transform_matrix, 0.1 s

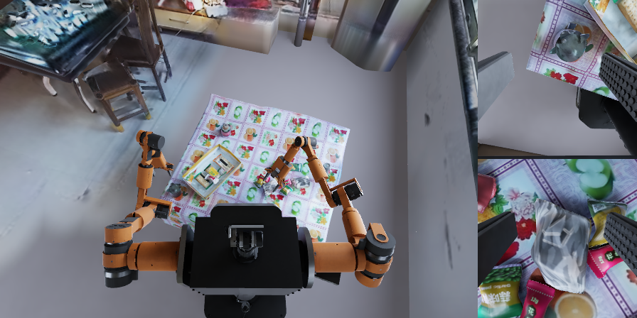R 459 -130 56, -31 39 -87, 78 62 0, 72. L 453 408 209, -2 1 -100, 1 -100 -1, 72. Camera -143 2 1418, 49 2 -87, 1 -100 -2
right matrix: -0.542 0.781 -0.310 0.459 0.680 0.624 0.385 -0.130 0.494 -0.002 -0.869 0.056; gripper: 0.072
left matrix: 1.000 0.012 -0.021 0.453 0.012 -1.000 0.007 0.408 -0.021 -0.008 -1.000 0.209; gripper: 0.072

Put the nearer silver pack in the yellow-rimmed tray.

right matrix: -0.545 0.779 -0.312 0.459 0.678 0.628 0.382 -0.130 0.493 -0.003 -0.870 0.050; gripper: 0.073
